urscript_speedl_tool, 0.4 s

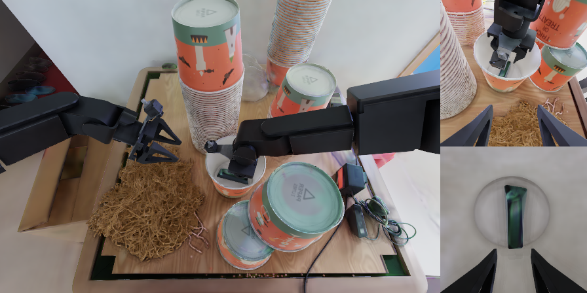R 60 528 242, -2 100 1, 28 -1 96, 40. L -113 416 245, 82 57 -11, -1 -19 -98, 52. Base. Camera 609, 0 85 52, 100 0 0

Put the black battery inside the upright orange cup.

speedl(in_tool([0.005, 0.002, -0.167, 0.01, -0.06, 0.01]), a=5) # right
rq_move(149) # right
speedl(in_tool([0.000, 0.000, 0.000, 0.00, 0.00, 0.00]), a=5) # left
rq_move(120) # left
set_base([0.000, 0.000, 0.000])
